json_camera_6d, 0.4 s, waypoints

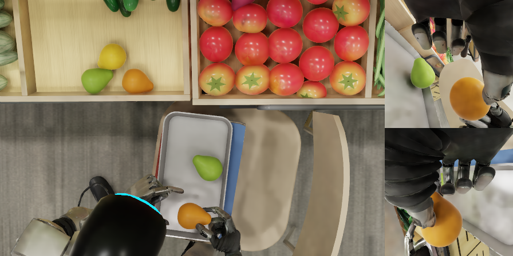R 21 208 1163, -89 -45 -1, -34 68 -65, 35, tips -7 -86 141, -9 -133 139, 5 -90 98, 16 -92 90, 31 -98 80. L -47 177 1159, 91 36 20, 40 -88 -24, 68, tips -24 65 139, -23 152 133, -3 95 93, 11 99 86, 25 101 78. Camera 1457, -10 6 -99
{"right": {"position": [0.021, 0.208, 1.163], "rotation": [-0.301, 0.577, 0.760, -0.338, 0.680, -0.650], "gripper": 0.035, "thumb": [-0.007, -0.086, 0.141], "index": [-0.009, -0.133, 0.139], "middle": [0.005, -0.090, 0.098], "ring": [0.016, -0.092, 0.090], "little": [0.031, -0.098, 0.080]}, "left": {"position": [-0.047, 0.177, 1.159], "rotation": [-0.087, -0.299, 0.950, 0.402, -0.883, -0.241], "gripper": 0.068, "thumb": [-0.024, 0.065, 0.139], "index": [-0.023, 0.152, 0.133], "middle": [-0.003, 0.095, 0.093], "ring": [0.011, 0.099, 0.086], "little": [0.025, 0.101, 0.078]}}

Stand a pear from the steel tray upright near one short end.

{"right": {"position": [0.025, 0.212, 1.166], "rotation": [-0.102, 0.598, 0.795, -0.469, 0.676, -0.569], "gripper": 0.028, "thumb": [-0.008, -0.086, 0.141], "index": [-0.009, -0.133, 0.139], "middle": [0.005, -0.090, 0.098], "ring": [0.016, -0.092, 0.090], "little": [0.031, -0.098, 0.080]}, "left": {"position": [-0.049, 0.176, 1.159], "rotation": [-0.086, -0.299, 0.950, 0.403, -0.883, -0.242], "gripper": 0.066, "thumb": [-0.024, 0.065, 0.139], "index": [-0.023, 0.152, 0.133], "middle": [-0.003, 0.095, 0.093], "ring": [0.011, 0.099, 0.086], "little": [0.025, 0.101, 0.078]}}
